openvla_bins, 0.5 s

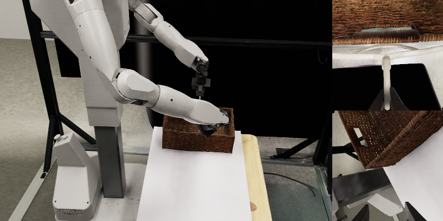R 149 78 1702, -35 19 92, 49 87 1, 34. L 193 -94 2052, 1 69 72, -99 -9 10, 5. Base. Camera 1277, 0 -83 -56

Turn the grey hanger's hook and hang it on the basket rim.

128 128 128 128 128 128 97 128 154 127 125 132 128 0 128 128 128
